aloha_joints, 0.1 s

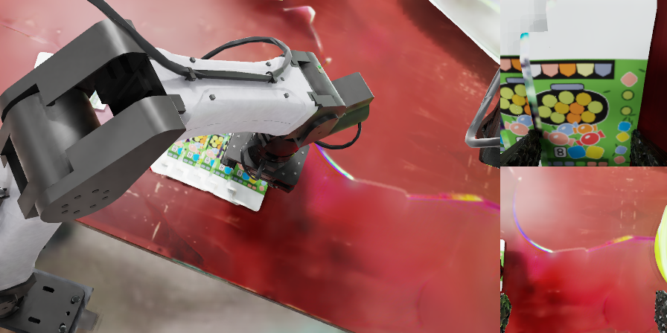R joints -13 77 100 -85 -6 -13, 274 -266 311, 47 0 -88, 2 -100 1, 94. L joints -46 120 85 -58 -4 -43, 270 -33 19, 1 8 -100, -5 -100 -8, 59. Camera -1 -2 705, 37 -3 -93, 30 -94 15
[-0.796, 2.086, 1.484, -1.018, -0.069, -0.750, 0.63, -0.228, 1.345, 1.737, -1.484, -0.100, -0.225, 1.00]

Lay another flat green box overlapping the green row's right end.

[-0.796, 2.086, 1.484, -1.017, -0.069, -0.750, 0.58, -0.228, 1.345, 1.737, -1.484, -0.100, -0.225, 1.00]
